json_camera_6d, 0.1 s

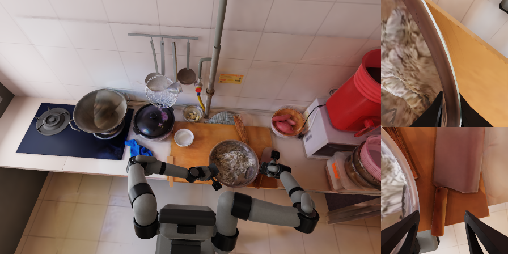R 451 254 1240, 8 19 98, 95 28 -13, 55. L 144 280 1285, 40 25 88, -79 57 20, 15. Camera 1343, 2 -49 -87
{"right": {"position": [0.451, 0.254, 1.240], "rotation": [0.302, -0.941, 0.155, 0.950, 0.283, -0.135], "gripper": 0.055}, "left": {"position": [0.144, 0.280, 1.285], "rotation": [0.457, 0.780, -0.427, -0.794, 0.574, 0.199], "gripper": 0.015}}

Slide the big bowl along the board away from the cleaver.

{"right": {"position": [0.451, 0.254, 1.240], "rotation": [0.302, -0.940, 0.156, 0.950, 0.283, -0.135], "gripper": 0.056}, "left": {"position": [0.143, 0.277, 1.280], "rotation": [0.457, 0.780, -0.428, -0.793, 0.575, 0.200], "gripper": 0.000}}
